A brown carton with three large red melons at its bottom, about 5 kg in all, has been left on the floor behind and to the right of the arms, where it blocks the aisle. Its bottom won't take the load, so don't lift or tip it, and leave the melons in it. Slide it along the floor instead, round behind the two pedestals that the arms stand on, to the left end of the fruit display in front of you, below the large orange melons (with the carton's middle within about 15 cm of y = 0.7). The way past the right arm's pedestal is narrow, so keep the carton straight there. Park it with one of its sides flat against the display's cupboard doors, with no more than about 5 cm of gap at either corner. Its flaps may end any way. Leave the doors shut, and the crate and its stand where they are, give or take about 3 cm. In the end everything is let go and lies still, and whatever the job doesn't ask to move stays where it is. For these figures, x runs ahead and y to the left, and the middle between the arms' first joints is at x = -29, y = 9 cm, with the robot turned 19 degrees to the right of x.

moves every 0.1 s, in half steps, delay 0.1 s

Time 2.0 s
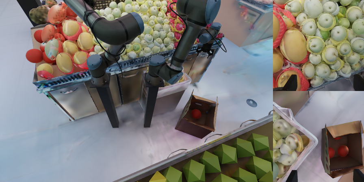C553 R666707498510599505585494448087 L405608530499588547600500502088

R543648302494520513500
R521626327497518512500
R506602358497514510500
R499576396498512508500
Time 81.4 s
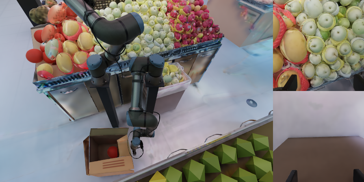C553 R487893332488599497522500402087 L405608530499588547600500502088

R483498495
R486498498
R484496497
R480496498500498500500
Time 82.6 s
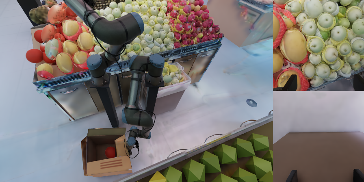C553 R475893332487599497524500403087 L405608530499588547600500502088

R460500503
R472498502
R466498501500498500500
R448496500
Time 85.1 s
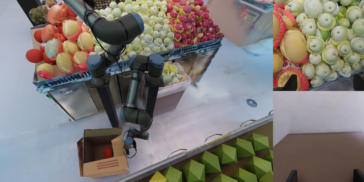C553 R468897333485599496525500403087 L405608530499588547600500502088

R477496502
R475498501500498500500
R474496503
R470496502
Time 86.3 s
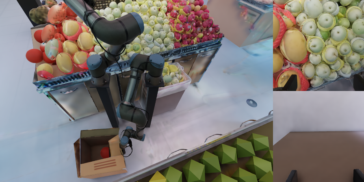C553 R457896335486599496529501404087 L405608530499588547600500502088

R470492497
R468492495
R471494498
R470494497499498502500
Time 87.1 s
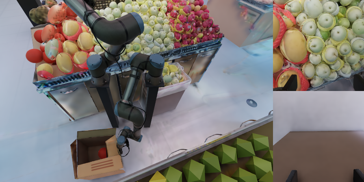C553 R450895335486599495531500405087 L405608530499588547600500502088

R447490495
R469494499
R455492497499496502500
R465494498
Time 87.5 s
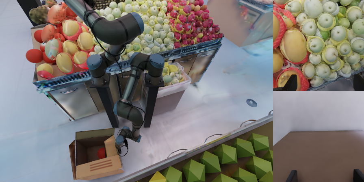C553 R447894335486599495532500405087 L405608530499588547600500502088

R442492498
R471496500
R453494497499498502500
R472496502
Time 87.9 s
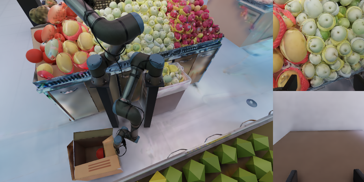C553 R441893335486599495533500406087 L405608530499588547600500502088

R461494497
R470496502500498500500
R461494497
R471494500
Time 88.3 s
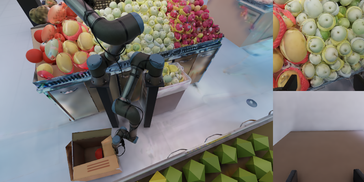C553 R438893335486599495534500406087 L405608530499588547600500502088

R467494499
R479496500
R457494496499498502500
R480498503
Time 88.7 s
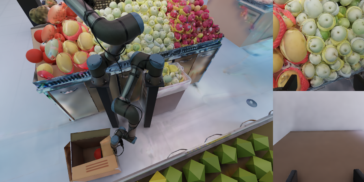C553 R435892335486599495535500406087 L405608530499588547600500502088

R461496499
R484498506
R482498503
R483498501499498502500
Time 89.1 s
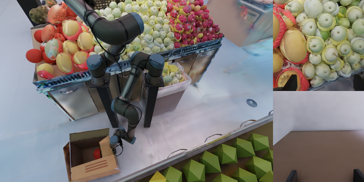C553 R432892335486599495536500407087 L405608530499588547600500502088

R483498501
R485496500
R478498496
R477500500
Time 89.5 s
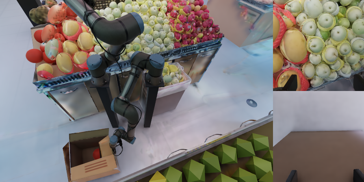C553 R431892335486599495536500407087 L405608530499588547600500502088

R487500502
R480500496
R489500503
R480500496
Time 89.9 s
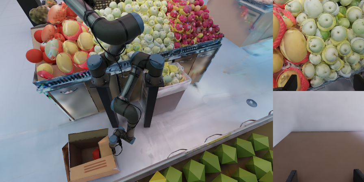C553 R429892335486599494537500407087 L405608530499588547600500502088

R491498504
R479500500
R490500505
R481498501
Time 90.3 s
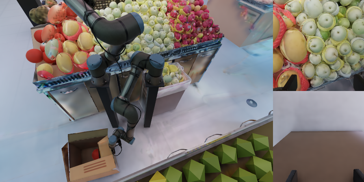C553 R428892334486599494537500407087 L405608530499588547600500502088

R489498503
R489498503
R489498503499498502500
R489498501
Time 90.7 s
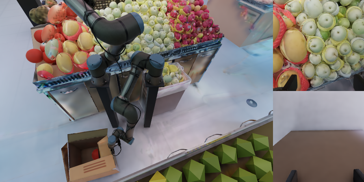C553 R427891334486599494537500407087 L405608530499588547600500502088

R491498502
R494498500
R494498500
R500500500
hold
R502500501
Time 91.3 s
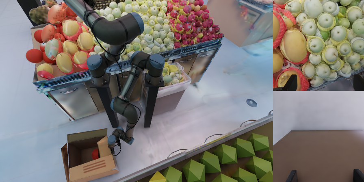C553 R427891335485599494538500407087 L405608530499588547600500502088

hold
hold
hold
hold
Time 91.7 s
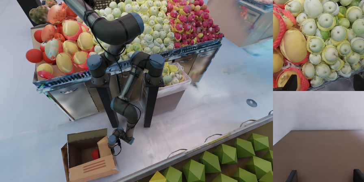C553 R427891335485599494538500407087 L405608530499588547600500502088

hold
R505500497
R520496489501500498500
R542488479
R564478466499500496500
R587470459497500495500
R607462454498500493500
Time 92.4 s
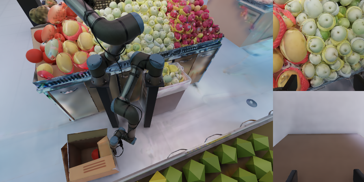C553 R435889331487599494538500407087 L405608530499588547600500502088

R627452456498500493500
R640440461500502494500
R652430471500502494500
R661418482500502494500
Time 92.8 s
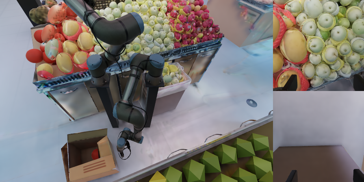C553 R458880324491599493537497407087 L405608530499588547600500502088

R666408496500502492500
R668398511502502492500
R663390526502502492500
R657382539504502495500
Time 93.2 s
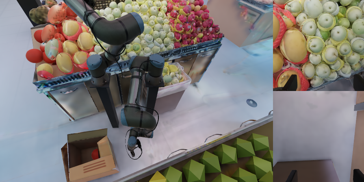C553 R488863324495600494536496407087 L405608530499588547600500502088

R645376552504502495500
R632374561
R618374567503502497500
R603378569503502497500
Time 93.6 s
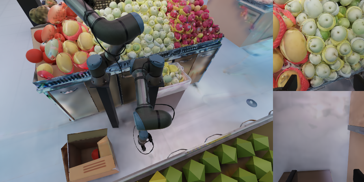C553 R513841334498600496535497406087 L405608530499588547600500502088

R586384569506502495500
R570396568
R556408560
R542424550502500499500
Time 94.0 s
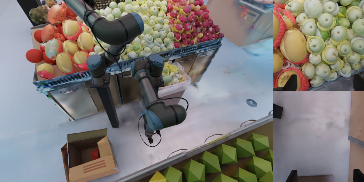C553 R528821346500600499534499406087 L405608530499588547600500502088

R529442537
R518464524
R509484511
R503496503
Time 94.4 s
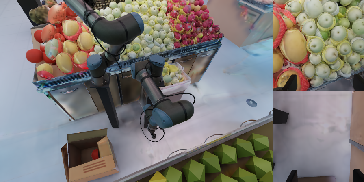C553 R533811352500600500534500406087 L405608530499588547600500502088

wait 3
L491502502500498500500
L469510506499490498500
L433520510497480495500
L393534509496470493500
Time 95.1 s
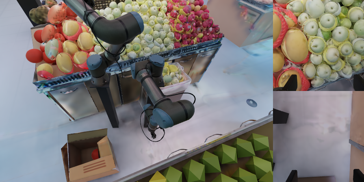C553 R534811352500600500534500406087 L402609530498588547600499505088

L358546503495460490500
L326560491495450488500
L299574475494440486500
L278588448494434484500
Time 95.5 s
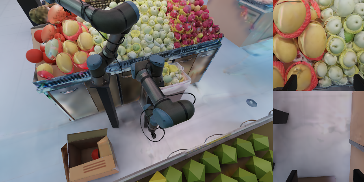C553 R534811352500600500534500406087 L376617530492590543595494531088

L264600417495428482500
L258612380495422480500
L261622346495418480500
L351582388498446487500
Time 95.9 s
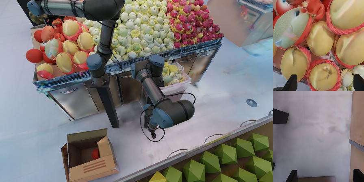C553 R534811353500600500534500406087 L333635514484593535570486570088

L362590366499444487500
L361606326500436485500
L377596344500442485500
L400598327500444485500
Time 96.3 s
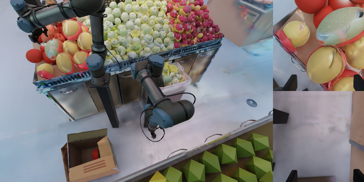C553 R534811353500600500534500406087 L305653487481594527536481591088

L413612296503436484500
L423602313502442486500
L453602311502442486500
L471612292502438486500
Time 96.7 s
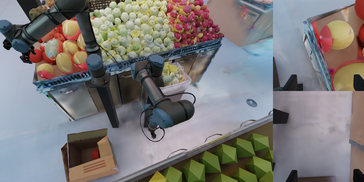C553 R534811353500600500534500406087 L291670455481596521501479598088

L478602310504444487500
L502598321505446489500
L521606311506442487500
L546642247507422483500
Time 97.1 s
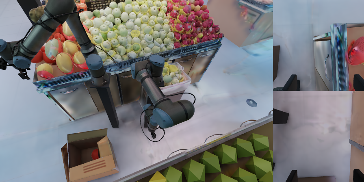C553 R534811353500600500534500406087 L288688421481597517466478591088

L567632274506428485500
L581620305506434487500
L585608335508442488500
L584592368507452490500
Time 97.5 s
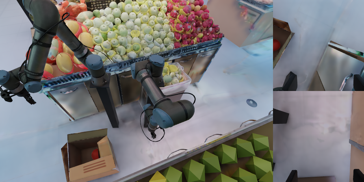C553 R534811353500600500534500406087 L300711381484598513428479566088

L573572398506462493500
L558552429504472495500
L537532459503482497500
L517516484501492498500
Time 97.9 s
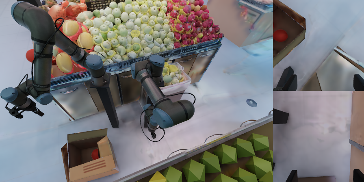C553 R534811353500600500534500406087 L312723364485598512414481547088

L505506497
hold
hold
hold
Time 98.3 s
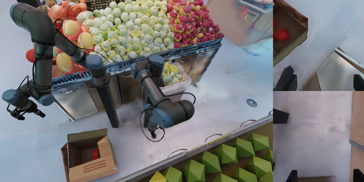C553 R534811353500600500534500406087 L313724362485598512413481545088

L501506496
L502522480501496498500
L502544457501492496500
L505570431501488496500
L510596413504484495500
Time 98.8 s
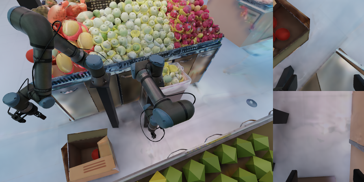C553 R534811353500600500534500406087 L314730358486598512411482543088

L520624402504482495500
L531650394504478493500
L545674396504478493500
L556694400505474491500
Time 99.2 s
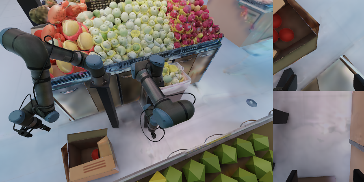C553 R534811353500600500534500406087 L317749343488598513407484534088

L571712412505474491500
L583726428505472491500
L596736449507472492500
L604738472507472492500
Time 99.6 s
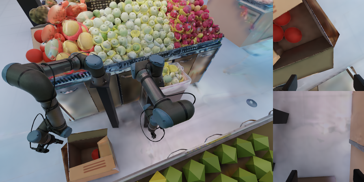C553 R534811353500600500534500406087 L331791326492599515402489515088

L609736498507474492500
L608728521505474491500
L605714541507476492500
L597694555506478493500
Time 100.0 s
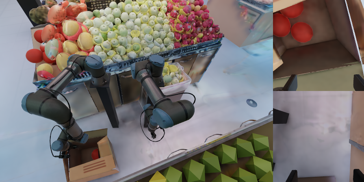C553 R534811353500600500534500406087 L350833326494598517400495498088

L587670565506480493500
L574644567504482495500
L559616563504486495500
L541584552503490497500
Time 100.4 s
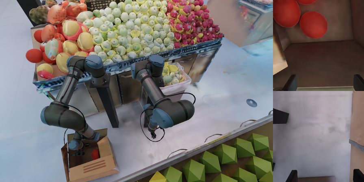C553 R534811353500600500534500406087 L365863337496598520401499486088

L524550532501494498500
L511522512
L504506501
hold
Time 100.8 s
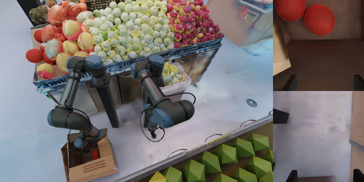C553 R534811353500600500534500406087 L369871343496598520402500482088

hold
hold
L497516503502500501500
L490554514508500502500
L481600530514500502500
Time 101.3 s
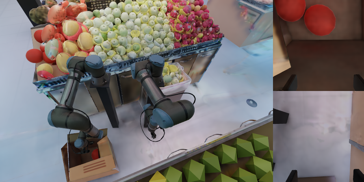C553 R534811353500600500534500406087 L369873343496598521402500482088

L475626545518500503500
L477618552518498503500
L484582541512498501500
L493538523506500502500
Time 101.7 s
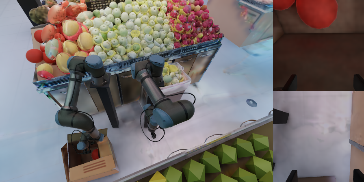C553 R534811353500600500534500406087 L366891349495595530402500482088

L498510506
hold
hold
hold
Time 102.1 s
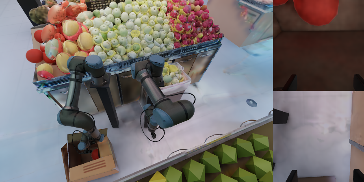C553 R534811353500600500534500406087 L365896352494595532402500482088

L498498508
L496500515
L494498519
L494498513
L497498518
L496498513
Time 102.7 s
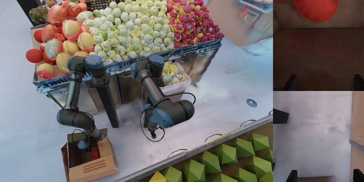C553 R534811353500600500534500406087 L364896356494594532402500482088

L496498515
L494500515501498498500
L496498515
L494498521
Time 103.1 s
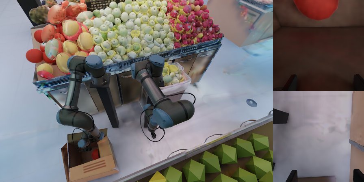C553 R534811353500600500534500406087 L364896357494595532402500482088

L495498526
L496498528
L496498530
L494496534
